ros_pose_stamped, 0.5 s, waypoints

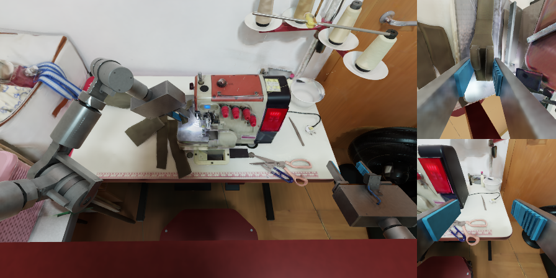R 264 -387 184, 92 -1 -39, -1 -100 -1, 74. L 477 89 139, 18 -49 -85, 0 -87 50, 27. Base. Head 0 60. Camera 61 -1 709, 49 0 -87, -1 -100 0
right_pose: {position: {x: 0.2642, y: -0.3871, z: 0.1842}, orientation: {x: -0.832, y: 0.009, z: -0.554, w: 0.002}}
right_gripper: {position: 0.0740}
left_pose: {position: {x: 0.4770, y: 0.0894, z: 0.1387}, orientation: {x: 0.962, y: 0.024, z: 0.088, w: 0.257}}
left_gripper: {position: 0.0269}
base: {forward: 0.0000, left: 0.0000, turn_left: 0.000}
head: {pan: 0.000, tilt: 1.046}

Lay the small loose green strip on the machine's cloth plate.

right_pose: {position: {x: 0.2642, y: -0.3868, z: 0.1842}, orientation: {x: -0.832, y: 0.009, z: -0.554, w: 0.002}}
left_pose: {position: {x: 0.4639, y: 0.0823, z: 0.1279}, orientation: {x: 0.961, y: 0.024, z: 0.090, w: 0.259}}
left_gripper: {position: 0.0000}
head: {pan: 0.000, tilt: 1.044}
